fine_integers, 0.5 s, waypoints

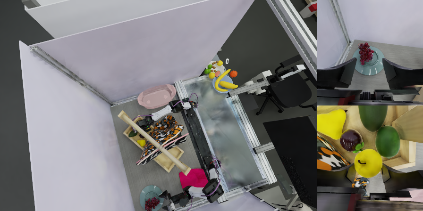R 485 -236 66, 41 15 -90, 21 -97 -7, 74. L 523 402 145, 100 6 -6, 6 -99 11, 85. Camera 389 -95 1432, -7 -22 -97, -95 30 0
48544,-23634,6607,-29391,-2926,-6628,7395,52255,40166,14473,22508,1901,21260,8501

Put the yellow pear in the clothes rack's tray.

48665,-23599,6106,-29510,-2965,-6610,4274,52265,40137,14445,22499,1891,21283,8586
